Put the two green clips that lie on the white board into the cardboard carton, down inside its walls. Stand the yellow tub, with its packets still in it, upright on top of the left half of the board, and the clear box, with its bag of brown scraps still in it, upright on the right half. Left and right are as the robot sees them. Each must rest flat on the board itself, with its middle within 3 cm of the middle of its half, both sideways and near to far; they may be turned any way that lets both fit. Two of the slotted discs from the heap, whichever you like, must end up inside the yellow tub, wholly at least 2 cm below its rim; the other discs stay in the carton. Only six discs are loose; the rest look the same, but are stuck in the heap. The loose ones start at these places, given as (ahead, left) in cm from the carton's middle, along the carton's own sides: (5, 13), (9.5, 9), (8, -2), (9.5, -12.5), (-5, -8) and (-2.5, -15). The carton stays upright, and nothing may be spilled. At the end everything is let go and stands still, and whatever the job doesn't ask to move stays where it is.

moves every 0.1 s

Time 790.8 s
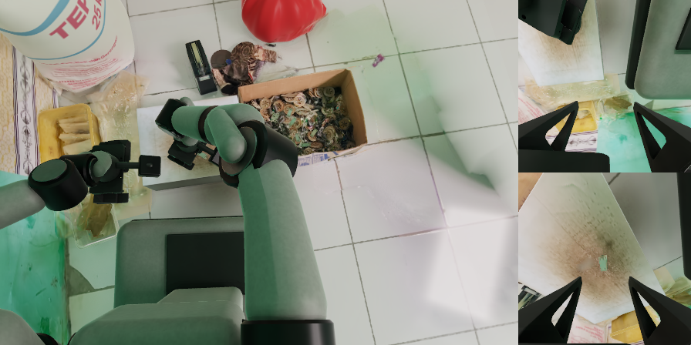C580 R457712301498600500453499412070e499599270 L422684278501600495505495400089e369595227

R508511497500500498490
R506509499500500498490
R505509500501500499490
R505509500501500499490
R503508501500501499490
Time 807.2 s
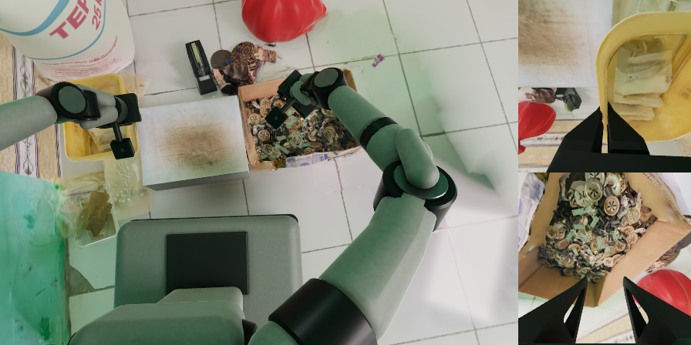C580 R527704335503599515428491569055e550603259 L424693321492596526401496484003e396583253

L583499485499503499498e525499515
L568500475498498504498e526498513
L572500469497502502498e526499512
L544499483498504499498e515500507
L504497503
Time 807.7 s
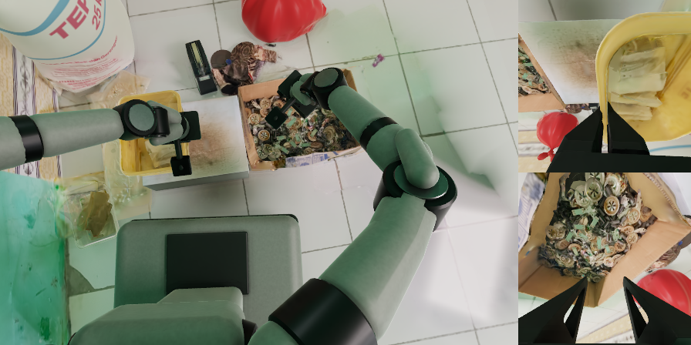C580 R527704335503599515428491569055e550603259 L451693311491597521401494486003e406583259

L493497509502498501498
L498498505
L500499503
L500499503
L500499503
L500499502
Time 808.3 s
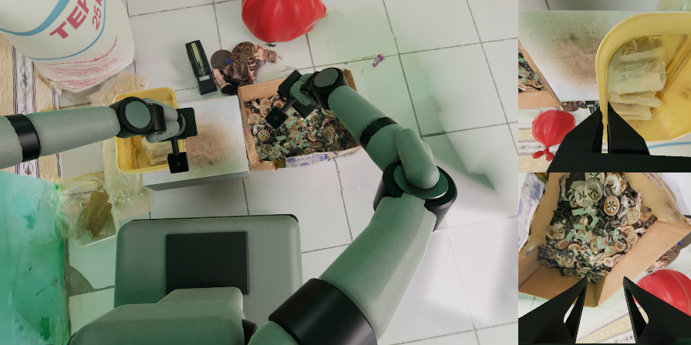C580 R527704335503599515428491569055e550603259 L450693312489597522402493484003e406584258

hold
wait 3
L500507501e500505502
L500520501e501516506
L501526499e501520507
L502519493e500513504
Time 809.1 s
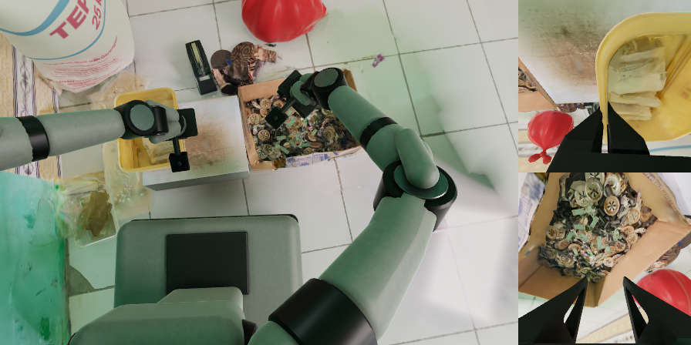C580 R527704335503599515428491569055e550603259 L449699314488597523402492484003e406587260

L503507494
hold
hold
L502500499
hold
hold
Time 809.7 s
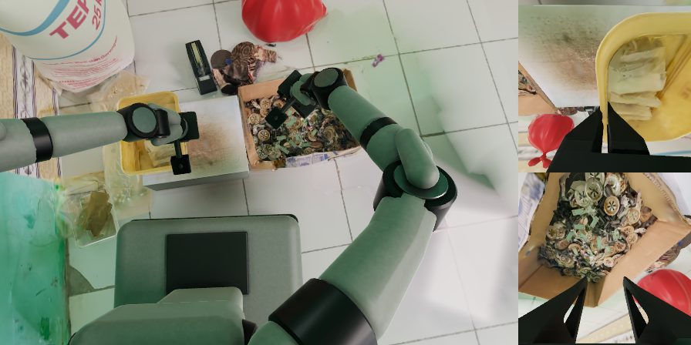C580 R527704335503599515428491569055e550603259 L449700313489597523402492484003e406588260

L501500500500500500524
L501500500500500500524
L500501500500500500517
L500502498
L500502498
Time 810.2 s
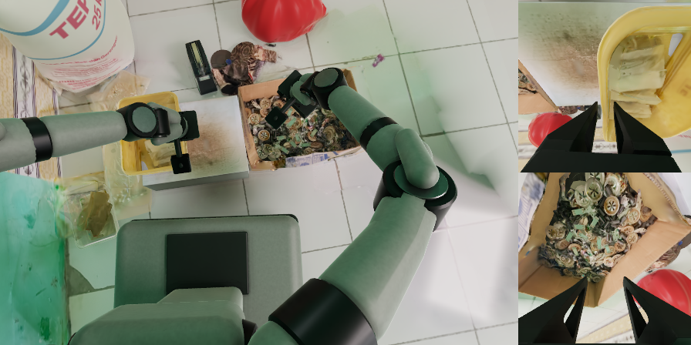C580 R527704335503599515428491569055e550603259 L449699313489597523402493484025e406587260

L499502498
L499501498
L500492499
L501484499
L498464499
L495449498
L480450491501494500500
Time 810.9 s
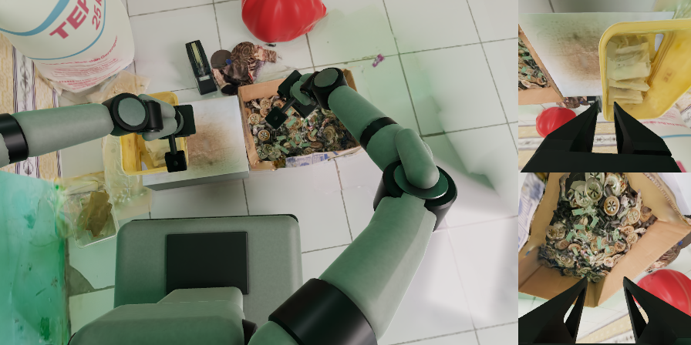C580 R527704335503599515428491569055e550603259 L449685312490597524402494484025e403579254

L465460482501489500500
L454468474499486501500
L453468475499486501500
L456466477500487500500
L456466477501487500500
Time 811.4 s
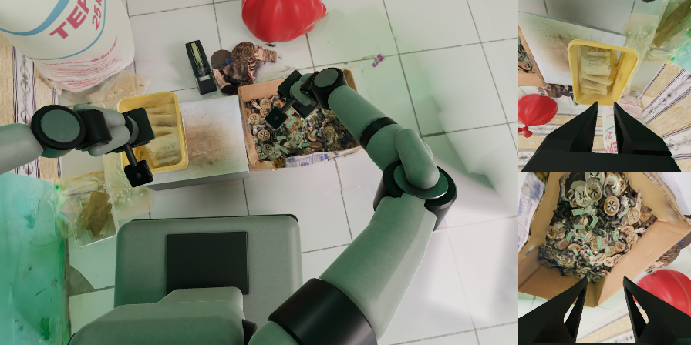C580 R527704335503599515428491569055e550603259 L429668299485597521407493463025e392565235

L456467474500487500500
L458467472499487500500
L475479484500492500500
L492493494
L502501496
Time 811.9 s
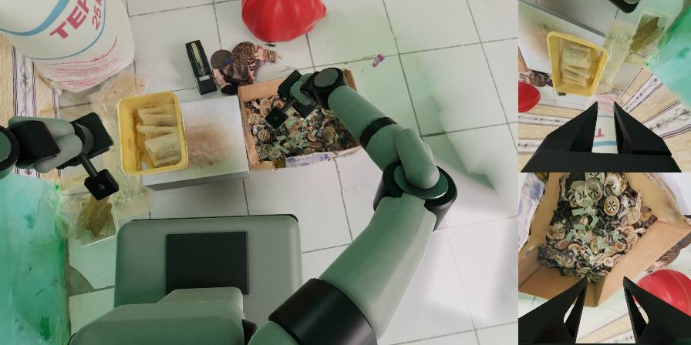C580 R527704335503599515428491569055e550603259 L416657292482596520413494451025e387560217

L502501497
L502501497
L502501497
L501501498
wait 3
L498504500499498499500e500501502
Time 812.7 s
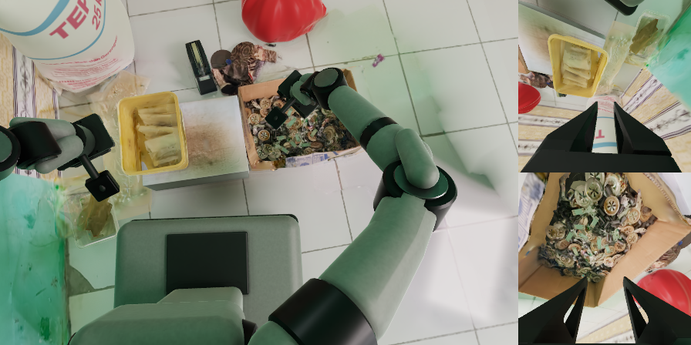C580 R527704335503599515428491569055e550603259 L417658291482597519413494451025e387560218

L493512502497492496500e499505508
L483525506494484494500e498510517
L473537510492476492500e497516524
L468548509491471491500e496522529
L462558506491467491500e496528532
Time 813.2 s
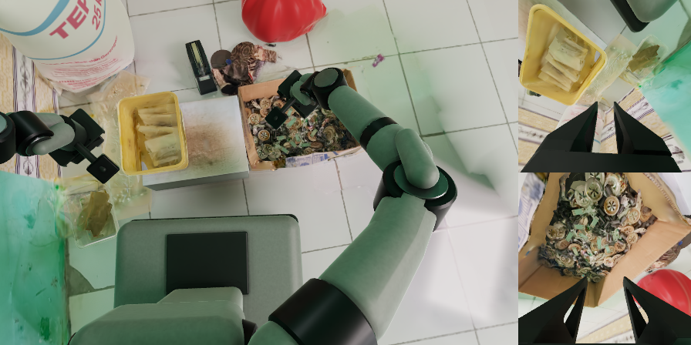C580 R527704335503599515428491569055e550603259 L406674293493600502436497424025e385567227

L456565502491464493500e497533533
L451569497491462496500e497538532
L450569492491463499500e498542529
L449567486492464502500e499543525
L451563481494467505500e499542520
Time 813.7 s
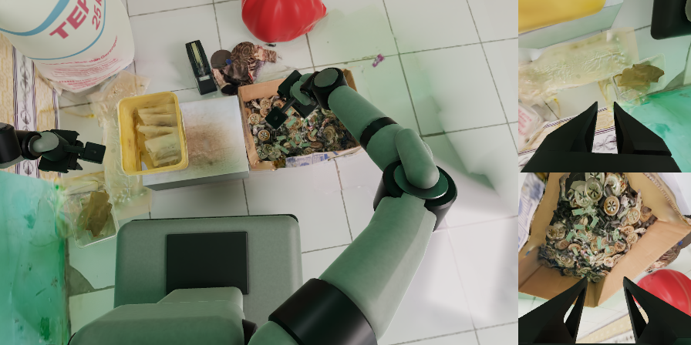C580 R527704335503599515428491569055e550603259 L382706290503599486496486401025e384585241

L455556478495472506500e500540515
L463546479496477506500e501534511
L470533483497483505500e501526507
L481519490498491504500e501516504
L490508497500496503500e500506501
